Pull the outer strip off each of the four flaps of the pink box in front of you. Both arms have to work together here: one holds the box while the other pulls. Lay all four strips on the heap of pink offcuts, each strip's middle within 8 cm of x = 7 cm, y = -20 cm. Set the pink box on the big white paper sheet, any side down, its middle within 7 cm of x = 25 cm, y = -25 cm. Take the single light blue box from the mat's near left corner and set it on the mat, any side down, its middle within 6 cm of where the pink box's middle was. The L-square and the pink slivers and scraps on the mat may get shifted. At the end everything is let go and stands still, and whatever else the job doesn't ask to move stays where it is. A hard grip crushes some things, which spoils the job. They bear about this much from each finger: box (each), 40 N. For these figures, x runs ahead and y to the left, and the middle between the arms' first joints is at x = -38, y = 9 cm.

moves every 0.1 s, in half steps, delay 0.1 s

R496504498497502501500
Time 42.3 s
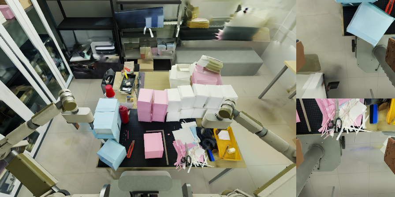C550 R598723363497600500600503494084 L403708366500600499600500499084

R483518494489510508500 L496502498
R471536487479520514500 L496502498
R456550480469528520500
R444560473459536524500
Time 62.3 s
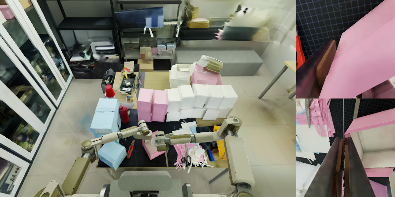C550 R534770364522595522404525485001 L489810389501600499599498486016

R586646547497504505500
R611660533500504500500
R628660514499502493500
R626644495498498490500
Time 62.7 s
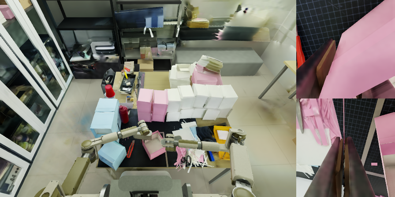C550 R552799374519595523404523487001 L489810389501600499599498486016

R608612484498496490500
R570570482497498492500
R530528491
R506506497
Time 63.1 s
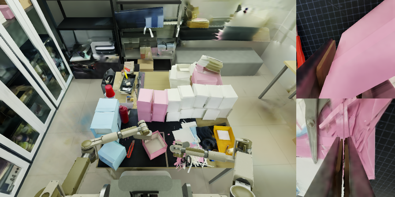C550 R571818372525594522405528485001 L489810389501600499599498486016

hold
hold
hold
R500496500500500500534
R500492500500500500534
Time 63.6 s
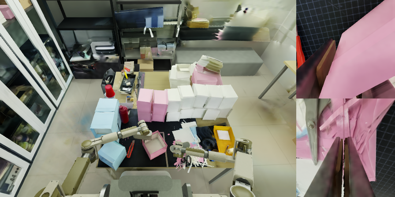C550 R571818372525594522405529485009 L489810389501600499599498486016

R492472525499486502517
R481454549496474503500
R481450553496468503500
R481456549495466502500
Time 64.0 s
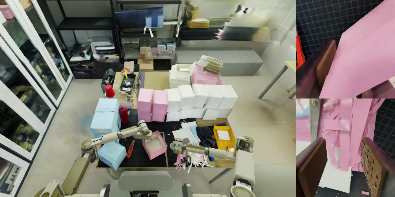C550 R568812378521595523408527471034 L489810389501600499599498486016

R480458544495466502500
R478458543495466502500
R475462539494466503500
R472462537494464503500
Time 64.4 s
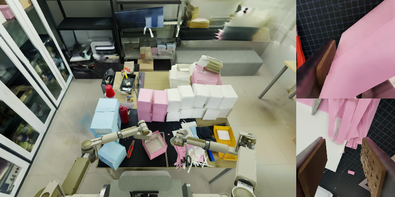C550 R564804386513597523419524446034 L489810389501600499599498486016

R471464534495464502500
R469464534495466502500
R467466530494466503500
R466466527495466504500
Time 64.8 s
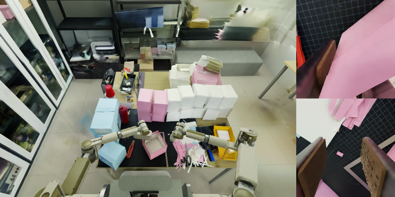C550 R558797393506598520436519425034 L489810389501600499599498486016

R464466526496464503500
R463466524495464502500
R458466521495466502500
R457466518494466503500
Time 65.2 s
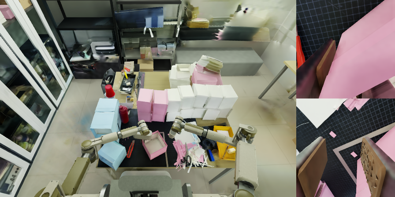C550 R550791398499599516459514410034 L489810389501600499599498486016

R454468515494464503500
R454466515495464502500
R451466513495466502500
R449466512494466503500
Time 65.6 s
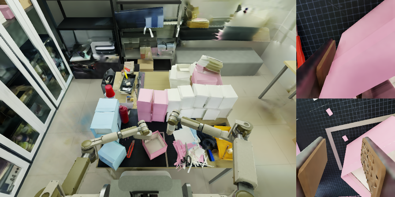C550 R541784401493599510485509402034 L489810389501600499599498486016

R447464506494464503500
R445462506495464502500
R443462502495464502500
R441462501495466502500
